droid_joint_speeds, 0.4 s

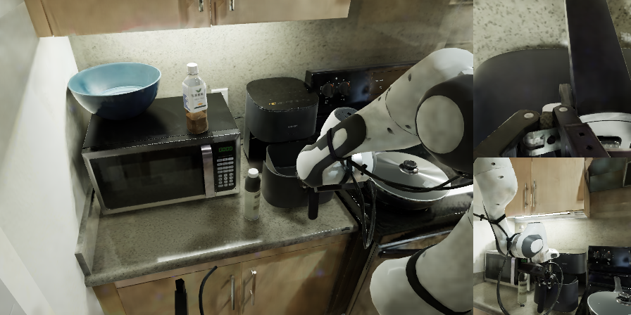R joints -29 -3 30 -150 6 166 1, 511 0 80, 32 -1 -95, 6 100 1, 35. Camera -192 411 770, 79 -18 -59, -22 -97 0

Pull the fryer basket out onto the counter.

[0.27, -0.31, -0.17, -0.34, 0.47, 0.02, -0.37, 1.00]
